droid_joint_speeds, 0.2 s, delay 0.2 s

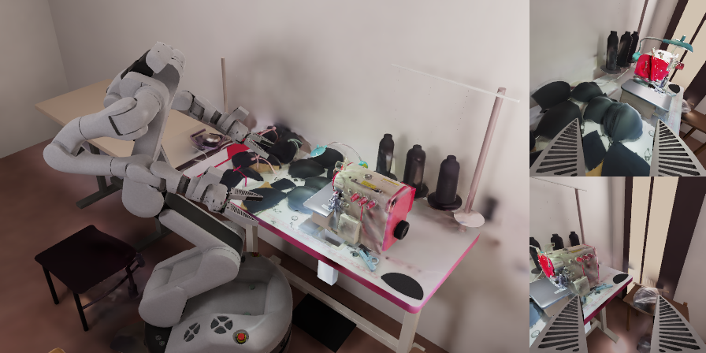R joints -142 4 9 -166 5 -23 7, 362 -257 275, 94 1 -34, 1 -100 0, 119. L joints 137 -2 -15 -162 -18 35 -11, 347 236 206, 87 -13 -47, -5 -98 18, 119. Camera 530 -1547 1299, -9 82 -56, 99 11 0

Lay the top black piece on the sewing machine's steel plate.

[0.00, 0.00, 0.00, 0.00, 0.00, 0.00, 0.00, 0.01, -0.21, 0.41, 0.02, 0.12, 0.12, 0.34, -0.11, 0.01]
